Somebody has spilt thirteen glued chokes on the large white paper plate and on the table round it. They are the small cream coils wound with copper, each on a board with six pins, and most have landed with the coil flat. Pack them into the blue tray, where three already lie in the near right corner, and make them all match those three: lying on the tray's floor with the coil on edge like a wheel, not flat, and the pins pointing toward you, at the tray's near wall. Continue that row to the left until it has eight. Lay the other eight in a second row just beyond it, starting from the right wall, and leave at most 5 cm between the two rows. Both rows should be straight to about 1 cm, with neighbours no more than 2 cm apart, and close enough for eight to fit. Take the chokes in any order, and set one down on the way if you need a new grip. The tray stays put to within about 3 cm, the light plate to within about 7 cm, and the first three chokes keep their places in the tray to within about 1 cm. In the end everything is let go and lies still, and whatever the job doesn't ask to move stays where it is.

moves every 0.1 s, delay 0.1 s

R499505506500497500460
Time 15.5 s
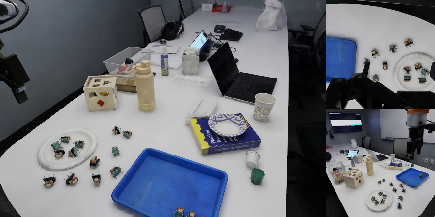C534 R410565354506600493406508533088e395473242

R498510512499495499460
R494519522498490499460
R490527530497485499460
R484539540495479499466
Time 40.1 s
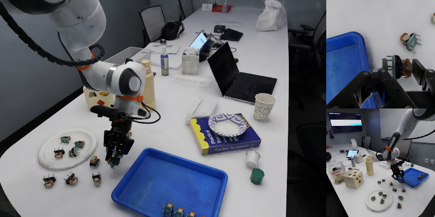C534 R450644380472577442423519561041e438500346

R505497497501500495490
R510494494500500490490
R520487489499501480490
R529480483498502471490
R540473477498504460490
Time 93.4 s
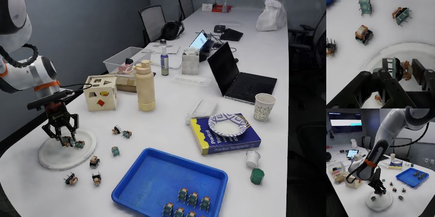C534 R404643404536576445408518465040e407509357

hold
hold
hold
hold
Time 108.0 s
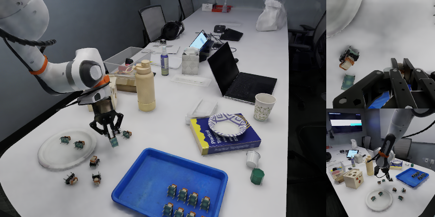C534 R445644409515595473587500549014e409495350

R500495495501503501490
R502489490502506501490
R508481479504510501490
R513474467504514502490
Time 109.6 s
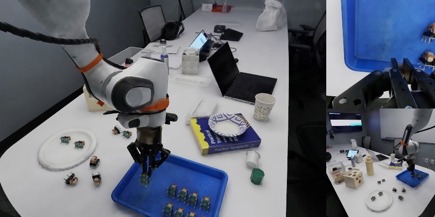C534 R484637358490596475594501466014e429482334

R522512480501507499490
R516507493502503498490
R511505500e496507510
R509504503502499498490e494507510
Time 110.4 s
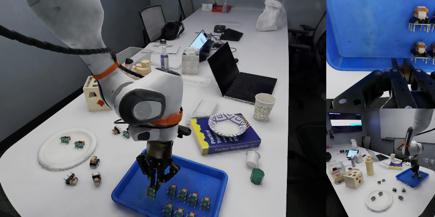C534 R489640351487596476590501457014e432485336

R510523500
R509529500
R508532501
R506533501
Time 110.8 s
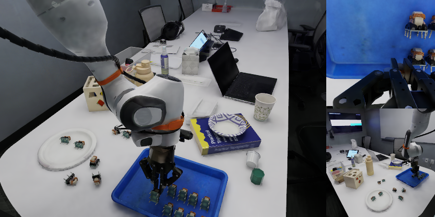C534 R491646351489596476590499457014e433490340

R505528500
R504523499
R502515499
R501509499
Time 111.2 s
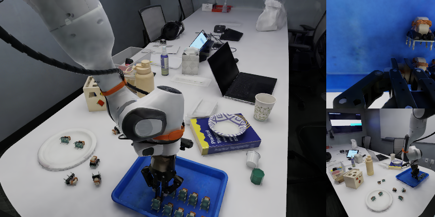C534 R492654349490596474591499458014e435495343

R500504500
R500502502
R500501503
R499501503
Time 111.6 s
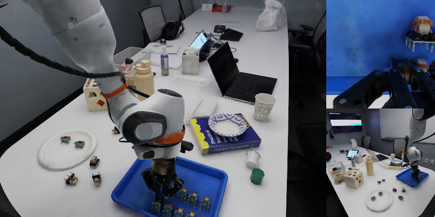C534 R492654349490596474591498458014e436496344

R499501503
R499501503
R500500502
hold
R500498501
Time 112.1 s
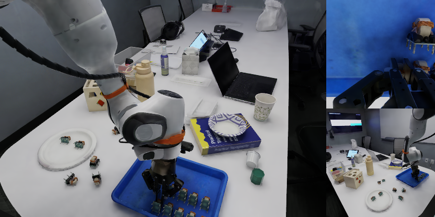C534 R492655349489596475590499457014e437496344

R499498502
R498497502
R498497502
R498497501
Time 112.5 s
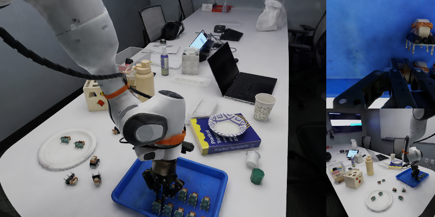C534 R493655349489597476590500457014e438496343

R498498499
R498499498
R498500498
R498500497
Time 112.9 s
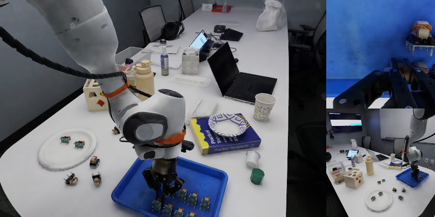C534 R493655350489597477590500457014e438495343

R498500497499500501514
R498500498499500501511
R499499498499500501511
R499499499
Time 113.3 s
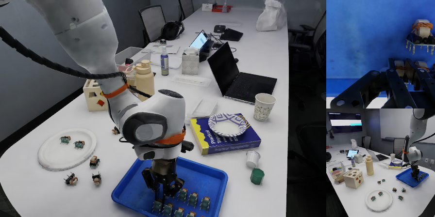C534 R492655350489597477590500457026e438495343

hold
hold
hold
hold
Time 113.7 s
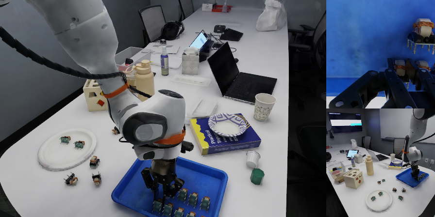C534 R492655349489596476590500457025e438495343

hold
hold
R502499500
R498489498
R494479496498500501500
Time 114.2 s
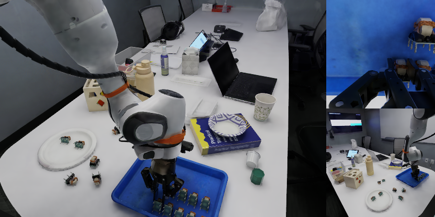C534 R492655349488596476590501457025e437495343

R492465497499500501500
R490455499500500501500
R485453509505497502500
R480454517509494504500
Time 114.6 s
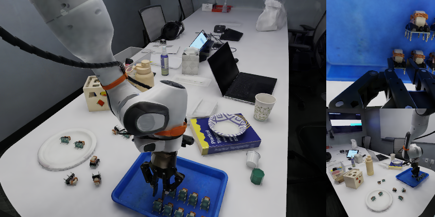C534 R491645350486596476591503459025e434488338

R474464531515490505540
R471473542520486506540
R463480556526481507540
R460484565530478507532
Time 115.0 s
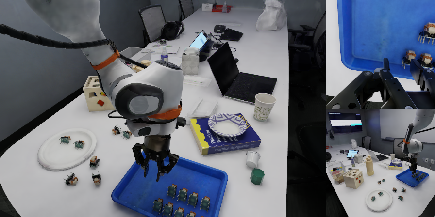C534 R485635360483598488594513470041e432480331

R463489571532476504523
R466493574533475502514
R469502575533475500505
R472511576532476499500
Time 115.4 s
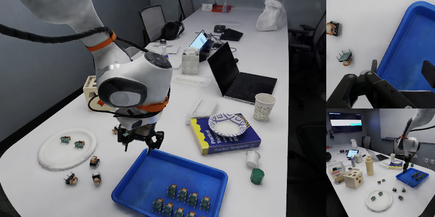C534 R470630385473595518596526506069e434478326

R474518576532478497500
R475524575531479496500
R474531573531481494500
R473536572530483494500
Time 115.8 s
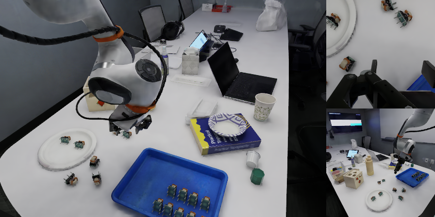C534 R460630405468585541592519535069e437481328

R472538569530485494500
R471539567530486494500
R473537558526488494500
R475535550523491495500
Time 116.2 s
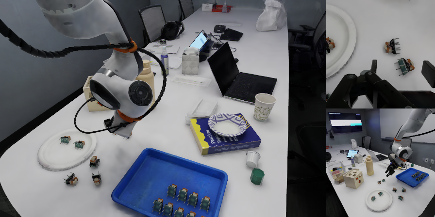C534 R449635425463571560584498555069e444490335

R479529533516494495500
R479524519511496496500
R486519508505499498500
R492515502
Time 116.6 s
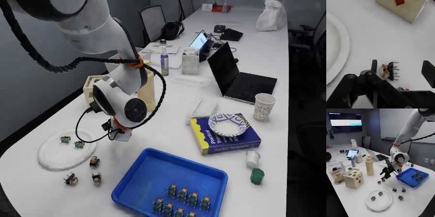C534 R442640436460560569577481561069e448499340

R496514500
R498513499
R497514498498502501500
R497514497498502501500
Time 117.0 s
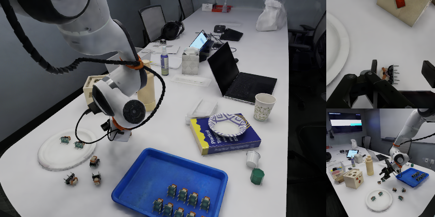C534 R442639436460560570577480561069e448500340

R497514497
R498512498
R500508500
R502503500
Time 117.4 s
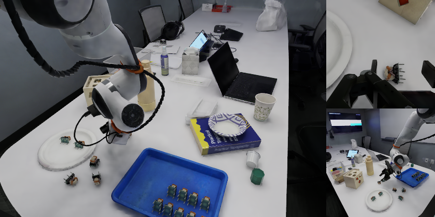C534 R440643436460560570578482560069e449502341

R503500500
R503498500
R501498499
hold
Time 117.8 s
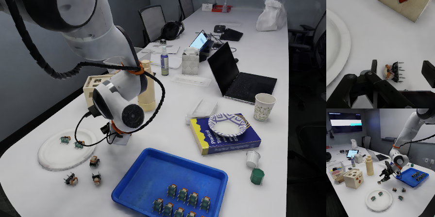C534 R441643436461560570578481560069e449502341

R499499498
R499499498
R499498498
R499498499
R499498499
R499498498
R501507503500501499500
R503515507500502499500
R503524511
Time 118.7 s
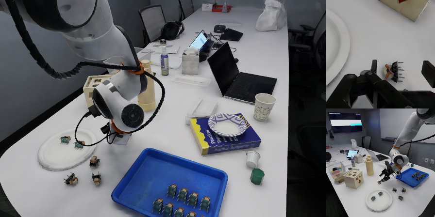C534 R441643436462561570578481559069e449503342

R503533514499502499500
R502538516
R501540516
R501535514
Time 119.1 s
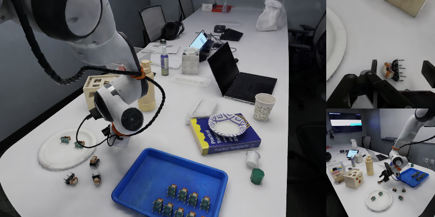C534 R441649438463561570579481558069e450507344

R502530512
R500519508500499499500
R499510504501499500500
R499506503
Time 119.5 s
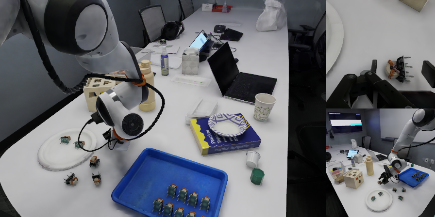C534 R440654440462561570579482558069e450513346

R500505503
R500505503
R500505503
R500505502501499500460
R500505502501499500460
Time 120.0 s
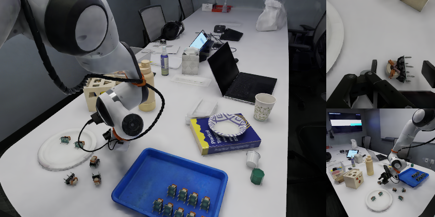C534 R440655440462561570579481558068e450513346

R500505503501499501460
R499504503501499501460
R499503502500500501460
R500503501500500501460
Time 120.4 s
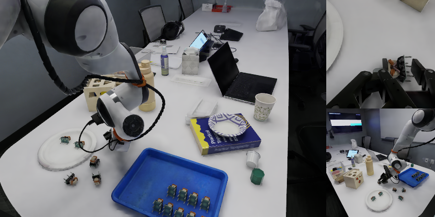C534 R440655441462560570578481559040e450513347

R500503500499500501460
R500503499499500501460
R500503498
R499503498
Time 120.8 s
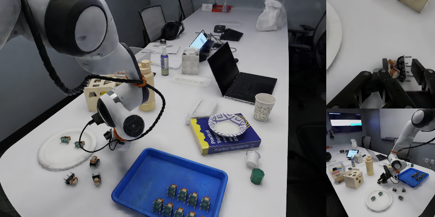C534 R440655441462560571579481559040e450514347

R499503498
R499503498
R499503498
R499503498
R499503498
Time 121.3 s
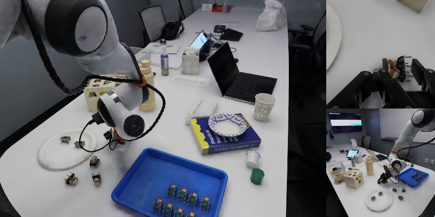C534 R440655441461560570579481559040e450514347

R499503498
R497492493
R494481489498499501490
R493470487
R493460486
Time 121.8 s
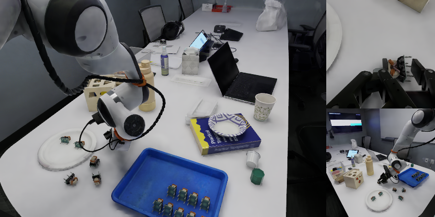C534 R440655440460560569579483559040e449513347

R495454489
R497451492
R501461499
R503472505502501498490
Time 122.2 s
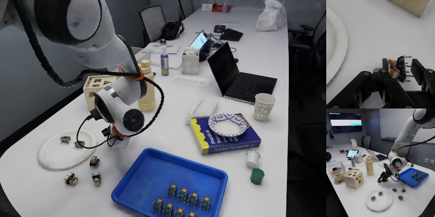C534 R440649440460560569579484560040e448509346

R502480504
R501485502
R501485501
R501485501
R501485501
R501485501
R501485501
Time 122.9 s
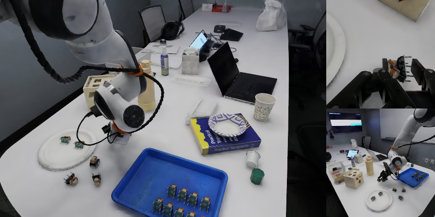C534 R440647441460560569579483559040e448506345

R500487500
R499491498
R498495496
R498499496
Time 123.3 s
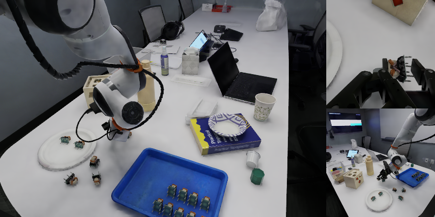C534 R440643441462560570579482558040e447504344

R499501498
R501502499
R502502501
R502501502
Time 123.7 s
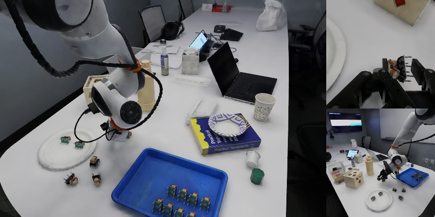C534 R440643440462560570579482559040e447503344

R502501502
R502501502
R502501502
R501501502
R500501502
R500501502
R500502502
R500502502
R500502502
R500496497502496497490
R500491492503492495490
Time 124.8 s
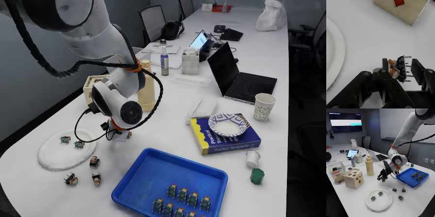C534 R440643440462560570579481559040e447503343

R504484482505486489490
R507478473507480484490
R514471460510471476490
R518467450513464471490
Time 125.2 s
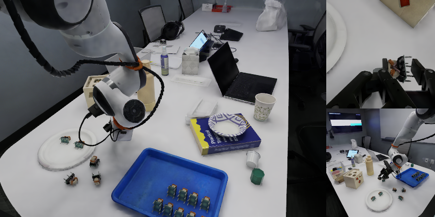C534 R443641437460562568563465569040e447500341

R523466442516457466490
R525468437518452464490
R526472435519449464490
R527476435520447465490
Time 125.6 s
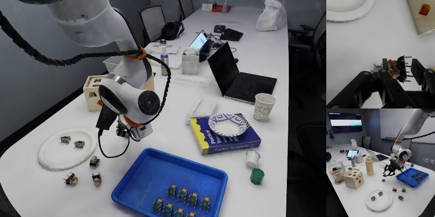C534 R453635423456568559509438578040e447492335

R527481436521446467490
R528485437522445468490
R528489437523443470490
R529492438524442471490
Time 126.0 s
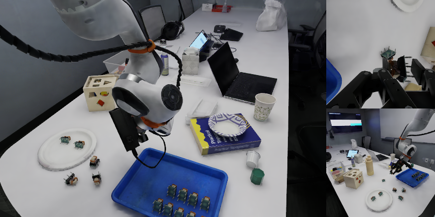C534 R463632409452572550453431555040e448488329

R532499440525441474490
R535505443526441476490
R536508444527441478490
R538511446527440480490
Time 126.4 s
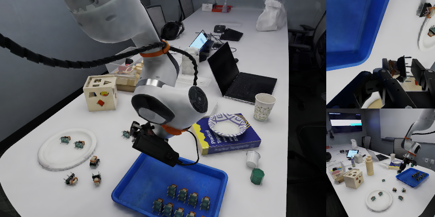C534 R475633391448576539417445497040e453487324

R537515447527441483490
R536517448526443485490
R531517453523450489490
R527516457520456491490
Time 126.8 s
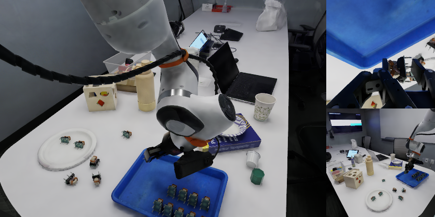C534 R486637376444578529428472437040e460491319

R520511463515466493490
R514506467510473494490
R506501477505483497490
R502498485502490499490e504499492
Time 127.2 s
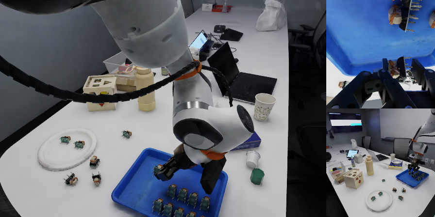C534 R493642365444579523451490413040e465494317

R499497491500494501490e504499492
R499497493499496501490
R499497494499497501490
R500498494
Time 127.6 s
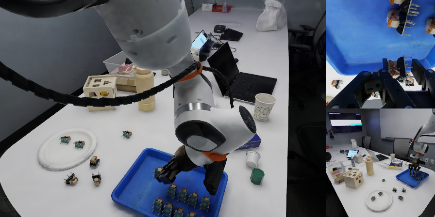C534 R493642364443579521456492411040e466494315

R501503497
R502509499
R504518501e514515496
R505526501e518521496
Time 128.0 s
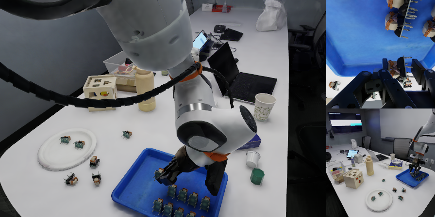C534 R494642363443580520458492410040e467495315

R506531500
R508533500499502500490
R507529500
R505525501
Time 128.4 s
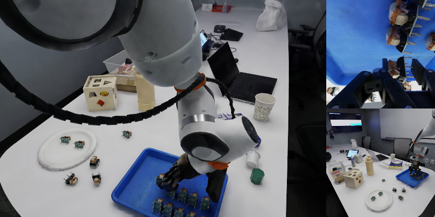C534 R494649362441579520458491410040e472501314

R503517500
R501511498e507506493
R501506498e506503492
R502503499
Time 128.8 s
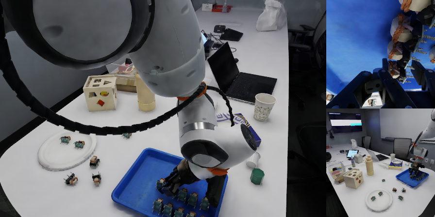C534 R494654362441578519459492409040e474504314

R502503498
R501503499498502499490
R500504500498502499490
R500504500
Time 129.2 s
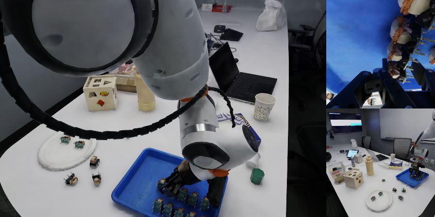C534 R495654362441578520458492409040e475505312

R499503499
R499502498
R499501498
R499500498
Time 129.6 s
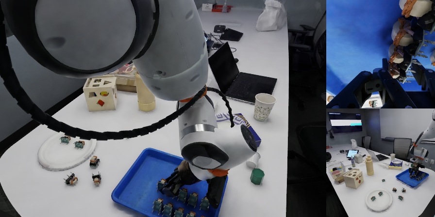C534 R495655362442579520457491410040e475505312

R499500499
R499499499
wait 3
R500499500500500500514
R500499500500500500513
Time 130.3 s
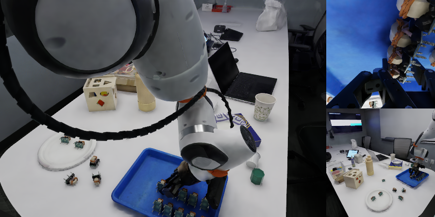C534 R495655362442579520457491410040e475505312

R500499500500500500513
R500499500500500500508
hold
hold
